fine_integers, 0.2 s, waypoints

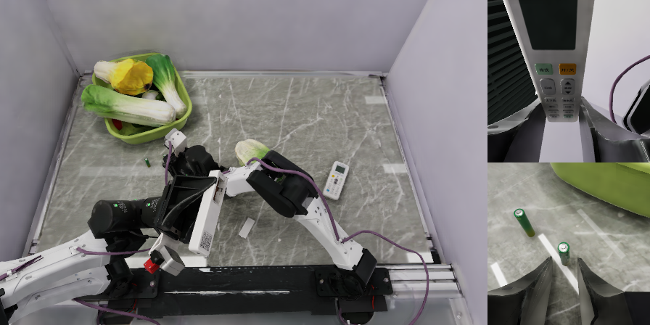R 377 217 18, 56 79 -25, 81 -58 -2, 30. L 86 46 401, -15 -86 49, -9 -49 -87, 35. Camera -186 11 961, 51 -3 -86, -2 -100 3
37724,21742,1798,-18891,-9517,-14485,3023,8622,4552,40068,-1311,-15005,25795,3514

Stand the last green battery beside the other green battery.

37610,21475,2042,-18906,-9511,-14492,3180,8630,4541,40053,-1324,-15011,25782,0
